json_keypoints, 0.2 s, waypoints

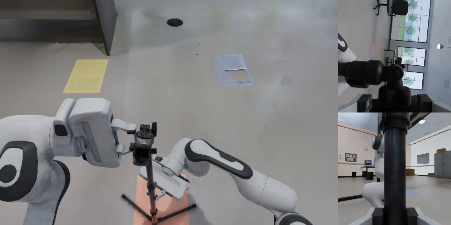R 397 90 442, -84 54 2, 54 84 1, 22. L 371 113 885, -2 -100 -3, 10 -3 99, 51. Camera 115 35 1288, 63 -1 -77, 0 -100 1
{"right": {"points": [497.8, 25.2, 439.6, 385.4, 72.2, 441.8, 408.2, 107.7, 442.2]}, "left": {"points": [373.4, 233.4, 888.1, 374.6, 112.4, 920.1, 367.6, 114.6, 849.2]}}

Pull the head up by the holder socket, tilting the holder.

{"right": {"points": [495.5, 24.5, 437.7, 389.1, 80.8, 439.7, 399.9, 97.6, 439.8]}, "left": {"points": [371.2, 218.1, 885.6, 374.3, 97.6, 920.4, 367.2, 98.6, 847.7]}}
